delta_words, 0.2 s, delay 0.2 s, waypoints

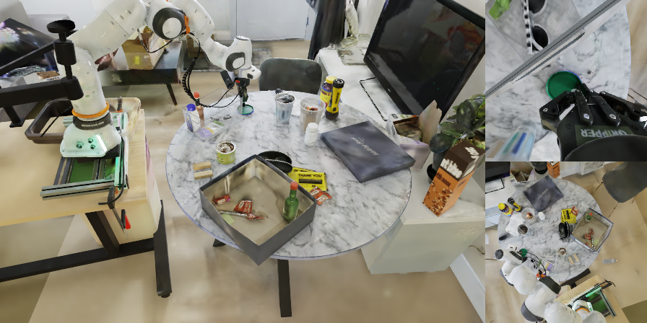R -6 884 1396, -1 100 -1, -25 1 97, 11. Camera 907, 0 68 73, 100 1 0

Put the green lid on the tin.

R right 1 down 2 away 2 tipaway 0 close 11
